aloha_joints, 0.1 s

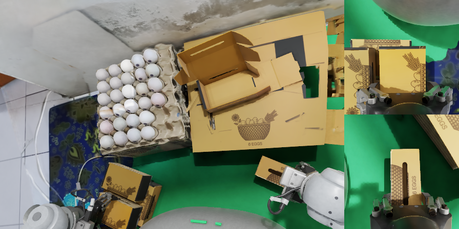R joints -8 36 -76 96 40 -34 -10, 315 -191 79, 8 24 -97, 95 -32 0, 61. L joints -79 38 153 -110 47 8 60, 148 373 102, -1 -1 -100, -98 22 0, 96. Camera 317 -200 974, 18 40 -90, 9 -92 -39
[-1.382, 0.665, 2.678, -1.911, 0.815, 0.137, 1.052, 0.99, -0.145, 0.631, -1.321, 1.675, 0.693, -0.600, -0.173, 0.63]

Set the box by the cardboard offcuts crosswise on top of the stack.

[-1.356, 0.679, 2.630, -1.938, 0.823, 0.121, 1.084, 1.00, -0.100, 0.562, -1.311, 1.779, 0.710, -0.652, -0.198, 0.57]
